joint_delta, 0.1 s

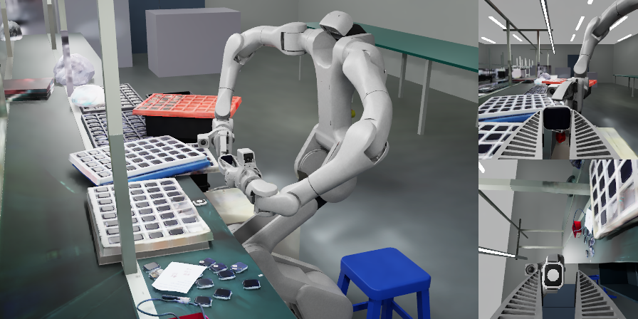R joints 3 -70 -149 -104 134 -11 58, 382 -55 195, 30 95 -4, 0 -4 -100, 52. L joints 50 61 77 -87 -62 -37 -58, 385 -1 206, 0 -100 0, -100 0 0, 42. Camera 950 1690 861, -32 -88 -34, -94 34 0

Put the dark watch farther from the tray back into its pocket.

R622420462468455445370501 L478523495508497527477494
